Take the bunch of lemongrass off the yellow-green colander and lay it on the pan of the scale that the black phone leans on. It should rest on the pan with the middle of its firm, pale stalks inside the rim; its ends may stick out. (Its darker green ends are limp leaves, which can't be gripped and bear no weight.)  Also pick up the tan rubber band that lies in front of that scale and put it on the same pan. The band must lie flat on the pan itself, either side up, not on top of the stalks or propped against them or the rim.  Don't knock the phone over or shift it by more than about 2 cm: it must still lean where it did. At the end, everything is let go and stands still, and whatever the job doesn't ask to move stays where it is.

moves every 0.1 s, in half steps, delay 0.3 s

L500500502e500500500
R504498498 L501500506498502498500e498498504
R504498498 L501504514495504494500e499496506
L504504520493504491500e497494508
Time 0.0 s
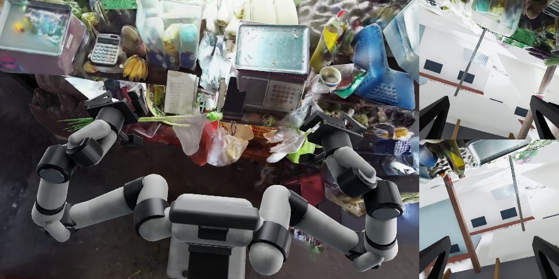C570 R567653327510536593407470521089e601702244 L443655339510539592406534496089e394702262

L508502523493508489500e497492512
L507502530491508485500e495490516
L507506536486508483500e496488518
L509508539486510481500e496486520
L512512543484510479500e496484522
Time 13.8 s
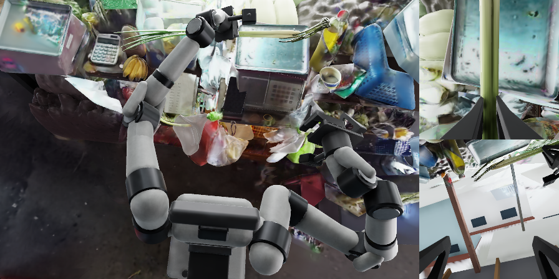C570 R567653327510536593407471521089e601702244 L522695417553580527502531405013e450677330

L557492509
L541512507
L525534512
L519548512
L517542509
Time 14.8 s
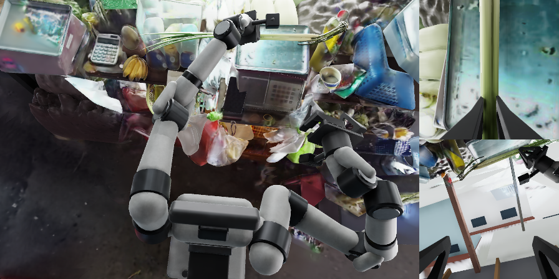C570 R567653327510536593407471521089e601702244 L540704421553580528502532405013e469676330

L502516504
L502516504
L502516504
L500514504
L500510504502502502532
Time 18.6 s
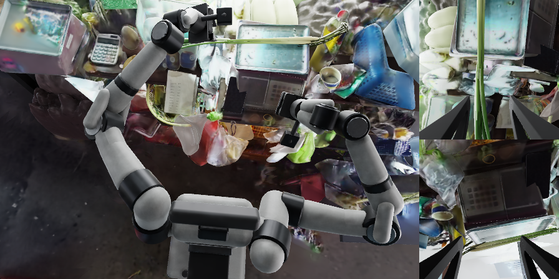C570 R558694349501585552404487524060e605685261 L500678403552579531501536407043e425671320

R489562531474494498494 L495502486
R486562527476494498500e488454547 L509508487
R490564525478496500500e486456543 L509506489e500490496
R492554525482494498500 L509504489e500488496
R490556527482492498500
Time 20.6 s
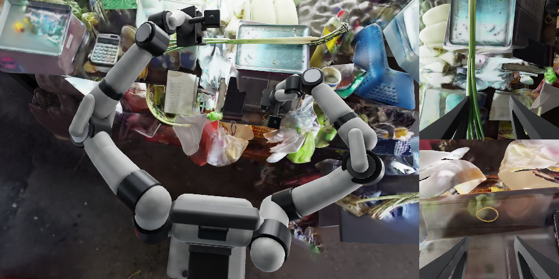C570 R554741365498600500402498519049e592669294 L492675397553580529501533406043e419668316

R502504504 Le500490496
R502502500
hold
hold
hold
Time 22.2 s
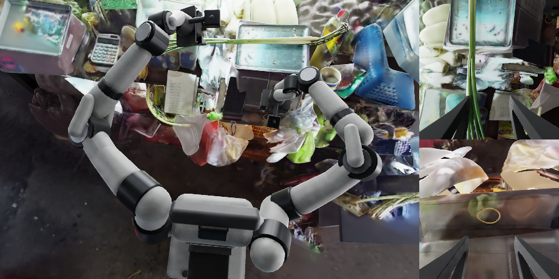C570 R554744366500600499402500518049e590668296 L493675397553580529501533406043e419667315

R502526500e493484507
R504520500
R497508506
R499512506
R498510504e491484509
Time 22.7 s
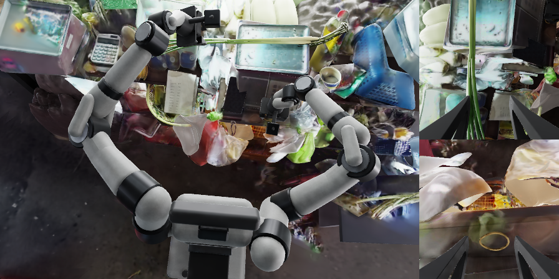C570 R555754363499600497402499519049e590671297 L493675397553580529501533406043e419667315

R500512502e489482509
R504510502
R501504508
R500508504
R500506504502498500495
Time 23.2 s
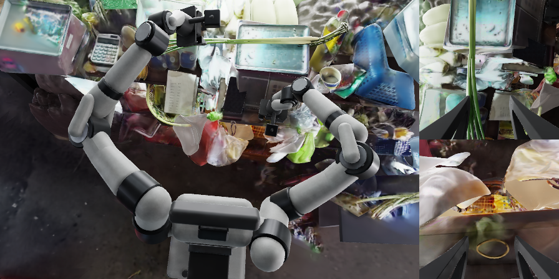C570 R555756363499600497402499519049e589669298 L493675397553580529501533406043e419667315

R500504504502498500495e494492505
R500504502502500500495e494492505
R502504502502500498495
R502502502502498498495
R500502502500498498495
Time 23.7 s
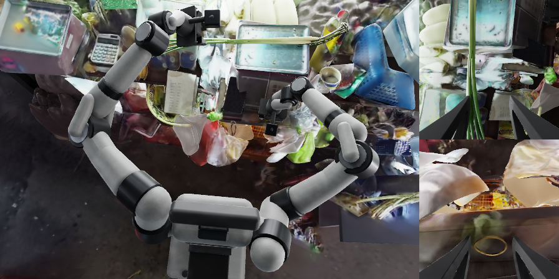C570 R554757364498600499402498518045e588669298 L493675397553580529501533406043e419667315

R500502500500500498495
R498502500500500498495
R500502500500500500495
R500502500500500500495
R500502500500500500495
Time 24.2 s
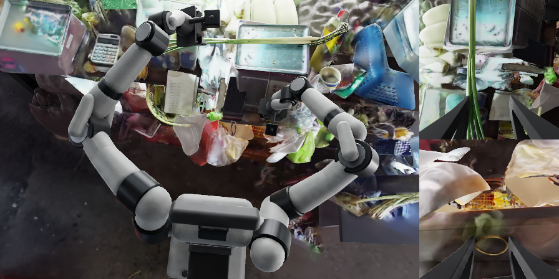C570 R555757364500600499402500517036e588668299 L493675397553580529501533406043e419667315

R500502500500500500495
R500502500500500500508
hold
hold
hold
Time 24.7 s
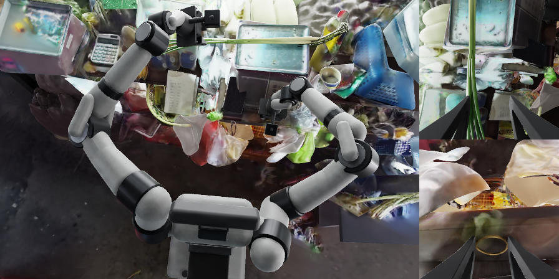C570 R555757364499600499402500517035e588668299 L493675397553580529501533406043e419667315

R499476492
R499450484
R498418482500504500500
R502392496504508500500
R501386510504514500500
R502390520502522500500
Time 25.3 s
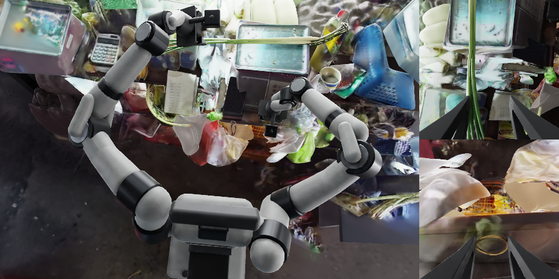C570 R554753361500600498402500518035e588665297 L493675397553580529501533406043e419667315

R504392526502526500500
R505390534504528498500
R503392536504528498500
R503396532504528498500e481466490
R502434520504516498500e495488490
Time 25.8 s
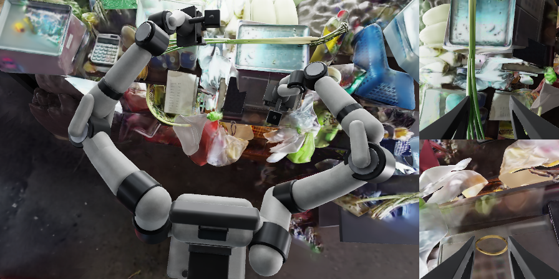C570 R555729363499600497406500535035e586651292 L493675397553580529501533406043e419667315

R499472508
R498490502
R500492500
R500492500
R500492502
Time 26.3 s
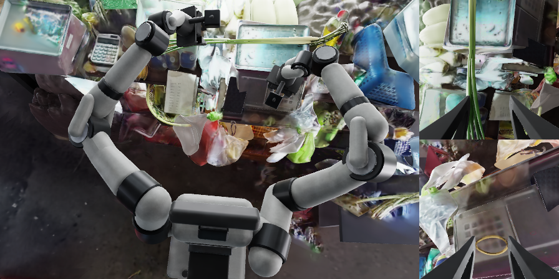C570 R555714368501600499412502548035e581645291 L493675397553580529501533406043e419667315

R500494500
R500496500
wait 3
R503470536504512502500
R506442570510526503500
R509452582512530499500
R508482572508528497500e485524535
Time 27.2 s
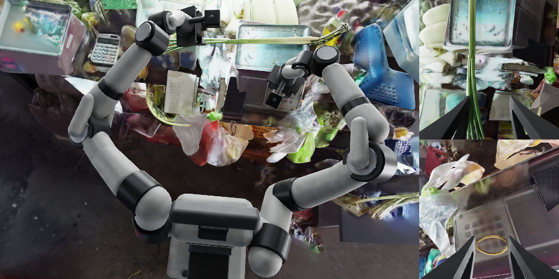C570 R555712369499600499413500550035e581645291 L493675397553580529501533406043e419667315

R509502557504524500500e499536532
R511516555504524504500
R518516565508528501500
R507512556506522499500
R504522550506518499500e495542531
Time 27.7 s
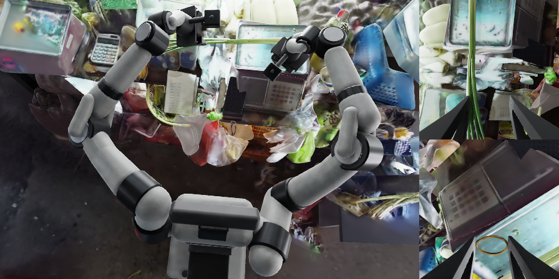C570 R557702388499600509428493569035e577648298 L493675397553580529501533406043e419667315

R506532546506516499500e501552530
R511542537502514500500
R517534531500514498500
R504526522500506498500
R493526513e503528510
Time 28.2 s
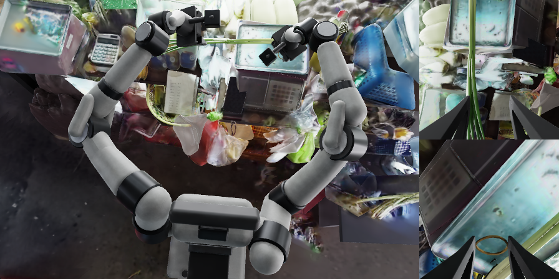C570 R559705401500599516442487580035e574655305 L493675397553580529501533406043e419667315

R495528506e508530505
R502528504
R510524503
R506518505
R505518506
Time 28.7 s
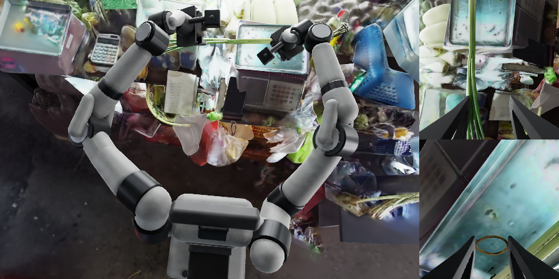C570 R559711405500599516444487582035e573661309 L493675397553580529501533406043e419667315

R505520506
R502516504502500498514
R500510504502500498507
R500506502
R500506500
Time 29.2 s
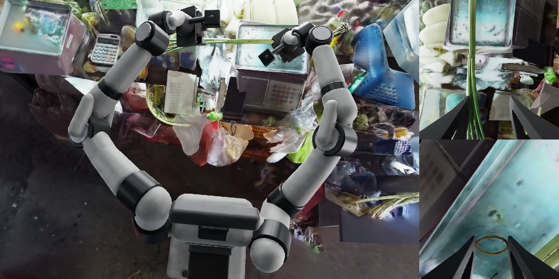C570 R560714406500599516446487583037e573663310 L493675397553580529501533406043e419667315

R500504500
R498504500
hold
Re502510502
Re502510502
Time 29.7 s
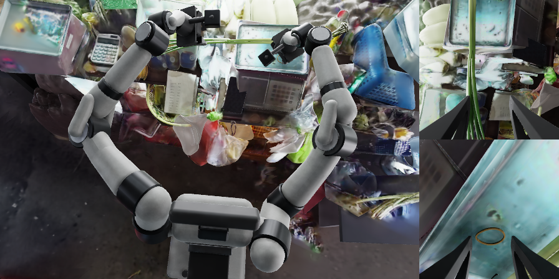C570 R561715406501599517446486583042e573663310 L493675397553580529501533406043e419667315

R500504498
R508502499
hold
hold
hold
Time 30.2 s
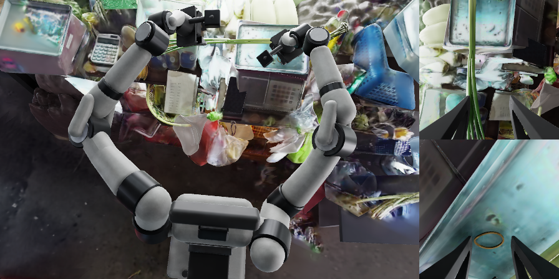C570 R560715406501599517445487582042e574664310 L493675397553580529501533406043e419667315

hold
R499464492
R499430484
R495404468502500502508
R486392457504498502508
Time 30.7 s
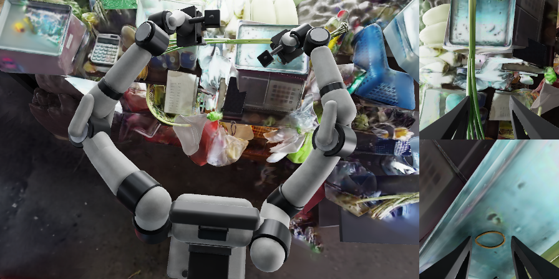C570 R560715406501599516445488583042e574664309 L493675397553580529501533406043e419667315

R489400445502498502515
R493408440500500502511
R495444464500500502506
R495476488
R494498497
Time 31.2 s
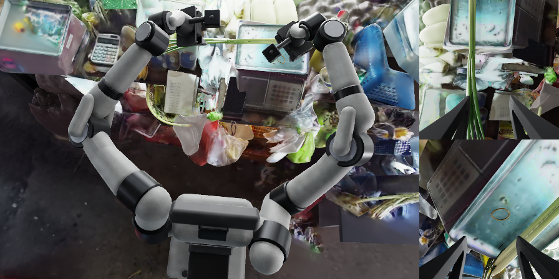C570 R560695396502599515445488583056e578655301 L493675397553580529501533406043e419667315

R494504497
R494504499
R494504499
R496502498
hold
hold
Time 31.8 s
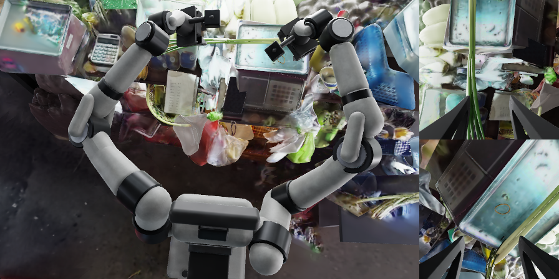C570 R560688393501599517445486583059e580653298 L493675397553580529501533406043e419667315

hold
hold
hold
hold
hold
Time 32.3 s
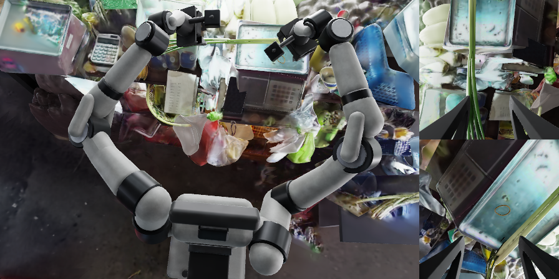C570 R560689393501599517445486583059e580653298 L493675397553580529501533406043e419667315

hold
hold
hold
hold
hold
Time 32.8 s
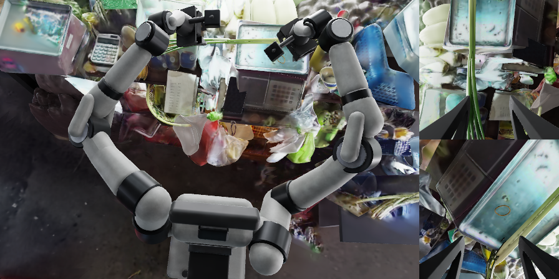C570 R560689393501599516445487583059e580653298 L493675397553580529501533406043e419667315

hold
hold
hold
hold
hold
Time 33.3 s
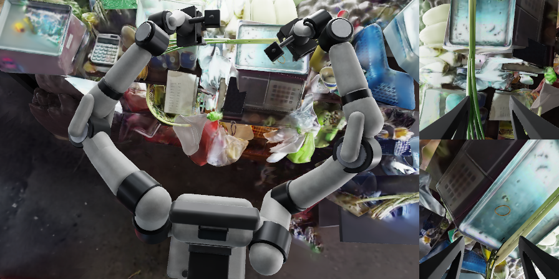C570 R560689393501599516445487583059e580653298 L493675397553580529501533406043e419667315

done
